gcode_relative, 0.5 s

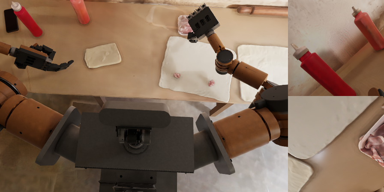R 625 -307 69, 18 -31 -93, -97 12 -22, 13, tips -95 -80 143, -92 -104 136, -54 -104 135, -37 -90 42, -19 -109 35. L 432 519 115, 93 1 -36, 1 -100 0, 151, tips -94 46 167, -184 208 115, -159 231 111, -37 91 43, -19 109 35. Camera -147 -21 1189, 30 1 -95, 5 -100 1

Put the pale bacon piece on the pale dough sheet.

T1 G91 G1 X-77.2 Y69.1 Z-10.1 A0.3 B0.0 C2.1 S12.1
